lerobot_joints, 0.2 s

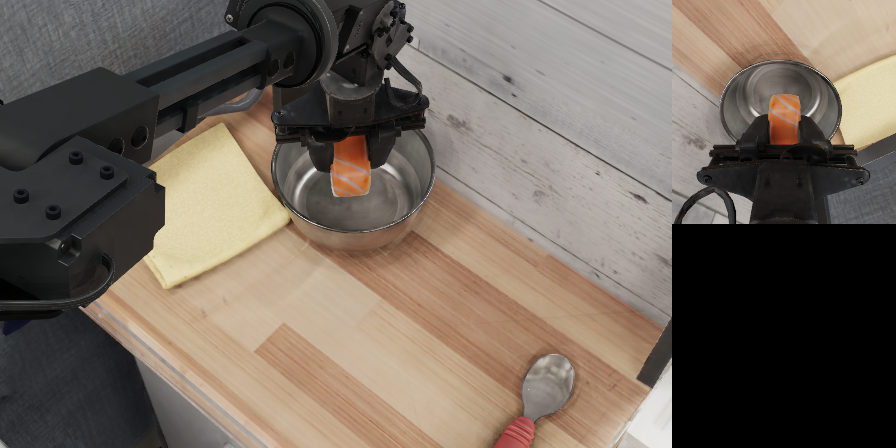R joints 12 17 9 10 54 -42, 358 92 68, 14 12 -98, -75 67 -2, 28. Camera 33 -183 591, 43 38 -82, 66 -75 0
{"j1.pos": 11.8, "j2.pos": 17.3, "j3.pos": 9.3, "j4.pos": 9.7, "j5.pos": 54.2, "j6.pos": -42.5, "grip.pos": 50}

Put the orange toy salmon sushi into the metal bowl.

{"j1.pos": 11.7, "j2.pos": 19.3, "j3.pos": 9.9, "j4.pos": 9.9, "j5.pos": 53.0, "j6.pos": -43.6, "grip.pos": 0}
